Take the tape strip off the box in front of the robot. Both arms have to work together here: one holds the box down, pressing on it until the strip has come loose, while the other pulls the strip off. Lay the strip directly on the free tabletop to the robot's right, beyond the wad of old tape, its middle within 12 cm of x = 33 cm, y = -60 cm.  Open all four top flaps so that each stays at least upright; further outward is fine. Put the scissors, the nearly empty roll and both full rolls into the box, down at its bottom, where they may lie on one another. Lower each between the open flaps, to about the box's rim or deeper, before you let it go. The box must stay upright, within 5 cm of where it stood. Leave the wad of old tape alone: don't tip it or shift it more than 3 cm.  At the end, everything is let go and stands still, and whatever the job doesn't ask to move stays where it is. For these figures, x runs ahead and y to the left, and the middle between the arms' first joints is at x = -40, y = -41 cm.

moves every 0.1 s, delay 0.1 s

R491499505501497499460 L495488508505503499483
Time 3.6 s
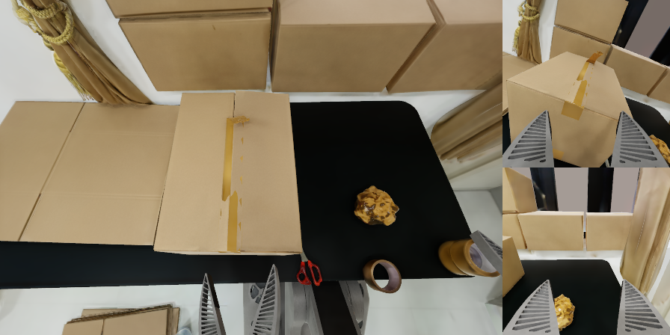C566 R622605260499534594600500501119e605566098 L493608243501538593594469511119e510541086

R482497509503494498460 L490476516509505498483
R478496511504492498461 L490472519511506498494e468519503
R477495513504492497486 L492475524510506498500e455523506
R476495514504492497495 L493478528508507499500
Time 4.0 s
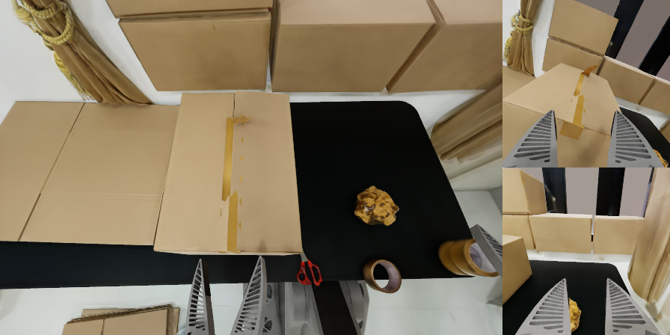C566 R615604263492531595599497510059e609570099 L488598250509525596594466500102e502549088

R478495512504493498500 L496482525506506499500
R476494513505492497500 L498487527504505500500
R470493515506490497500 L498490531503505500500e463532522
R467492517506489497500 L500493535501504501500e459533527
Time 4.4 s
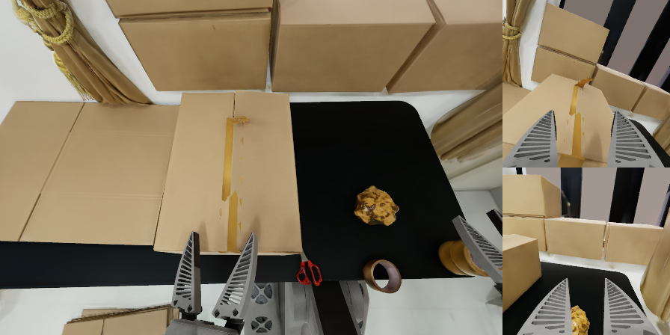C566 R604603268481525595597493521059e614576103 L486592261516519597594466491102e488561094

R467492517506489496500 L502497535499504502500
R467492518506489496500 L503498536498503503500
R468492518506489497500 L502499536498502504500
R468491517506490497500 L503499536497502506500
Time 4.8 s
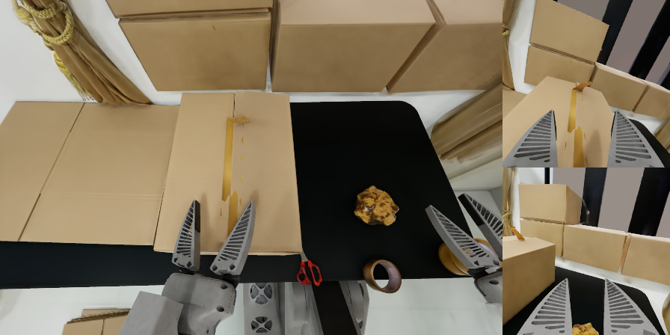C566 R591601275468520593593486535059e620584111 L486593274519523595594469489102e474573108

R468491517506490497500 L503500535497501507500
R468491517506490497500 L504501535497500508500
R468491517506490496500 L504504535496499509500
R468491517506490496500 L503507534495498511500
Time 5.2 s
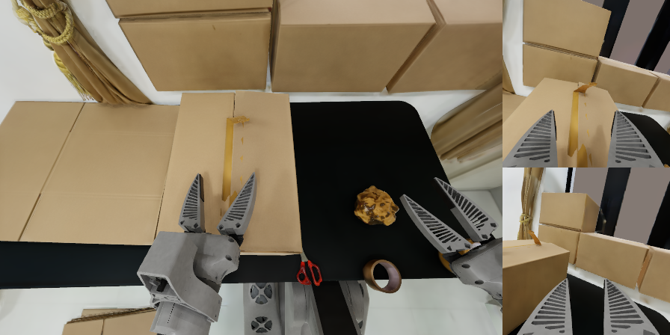C566 R578599280456515588586480547059e625592121 L487595288515532594597479492102e464584126

R468491517506490496500 L503509532494498513500
R468490517506490496500 L502513529493497515500
R469489517506490496500 L500516528493496515500
R469489518505490496500 L500518518497498509500e488498530
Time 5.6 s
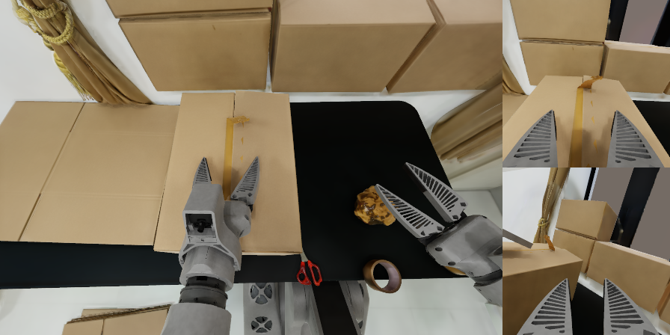C566 R565596286444511582577472557059e629599135 L488603299503544590600498498102e458589146

R469489518505490496500 L499519508e487489500
R470491518505491495500 L496518500
R470491517505491495500 L499514498
R470491517505491495500 L500510499
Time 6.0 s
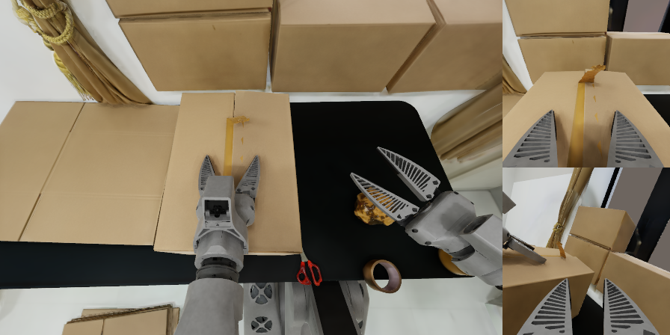C566 R552593292433510574567464565059e631604150 L487608301501543590600500498102e455588150

R471491518505491494500 L500511499
R471490518505491494500 L500510498
R471490518505491494500 L500509498
R470491518505491493500 L500509497
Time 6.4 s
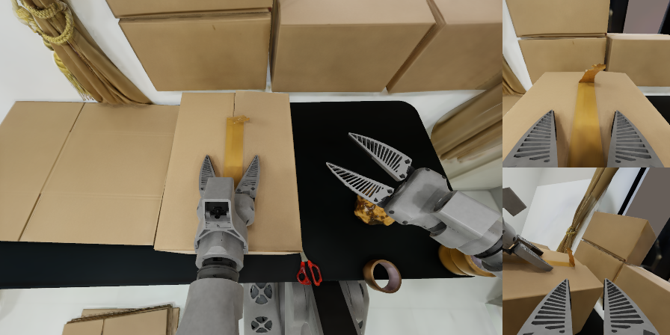C566 R539591298424511565554456571059e632605167 L487608302501542591600500499102e455588149

R470491518505491492500 L500509497
R471492518505490492500 L500509497
R471494519505490491500 L500509497
R470494519505490490500 L500509497
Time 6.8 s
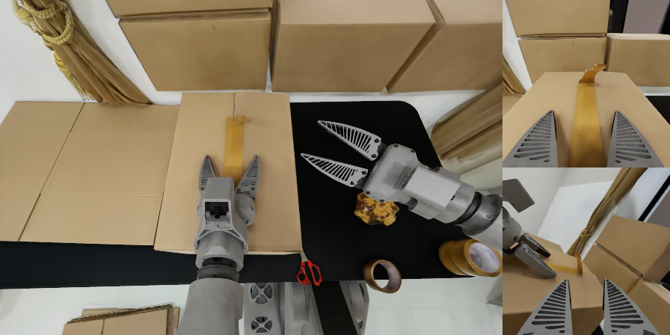C566 R526590303417517554538447576059e631604186 L487608302501542591600500499102e455588149

R469493518505490489500 L500509497
R483492513504494494500 L500509497
R485494511504495495500 L500509497
R480500509504493492500 L500509497
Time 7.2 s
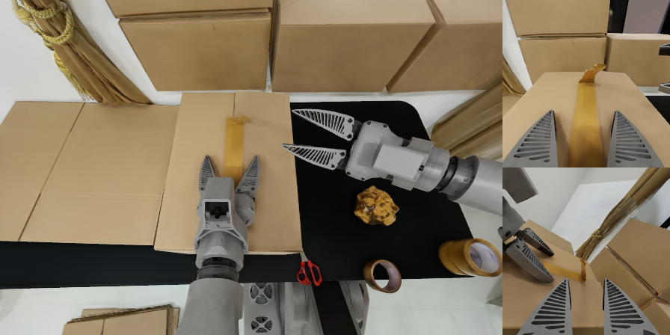C566 R517590308414525545523440576059e628599201 L487608302501542591600500499102e455588149

R480498510504493492500 L500509497
R490495508503496496500 L500509497
R491497506502497497500 L500509497
R489501504502496496500 L500509497
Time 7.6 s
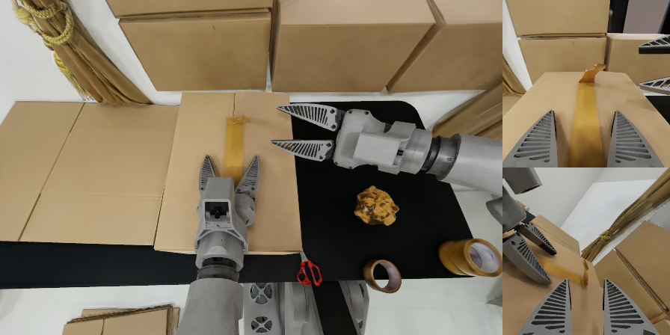C566 R512590311414530540513436576059e626596209 L487609302501542591600500499102e455588149

R490499505502496496500 L500509497
R492499505502497496500 L500509497
R493499504502497497500 L500509497
R494499502502497498500 L500509497
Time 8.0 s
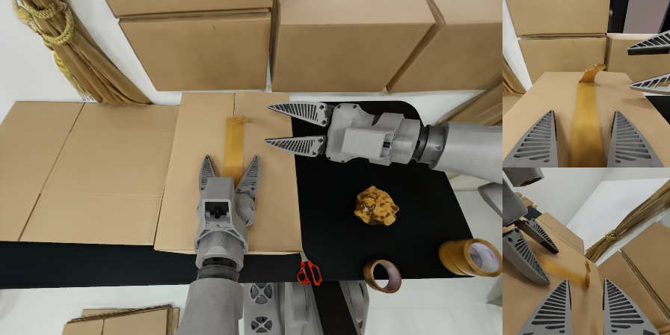C566 R508591312413534537506434575059e624593214 L487609302501542591600500499102e455588149

R494500502501498498500 L500509497
R494500502501498498500 L500509497
R494500502501498497500 L500509497
R496499502501498498500 L500509497
